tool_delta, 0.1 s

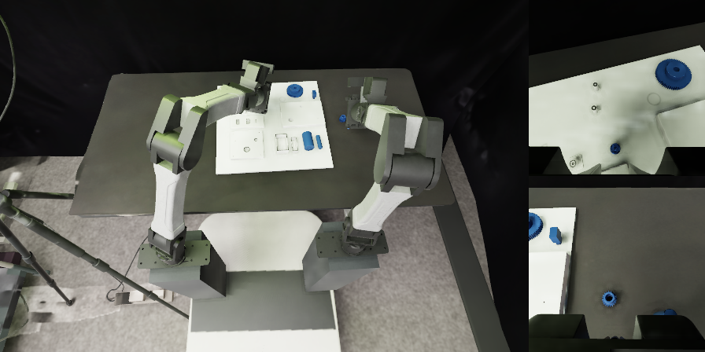R 282 778 598, 0 73 68, 100 0 1, 10. L -27 773 663, 16 70 70, 97 1 -23, 30. Camera 830, -1 89 46, 100 1 0

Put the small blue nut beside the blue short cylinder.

R485500509501498500490 L500500500500500500499
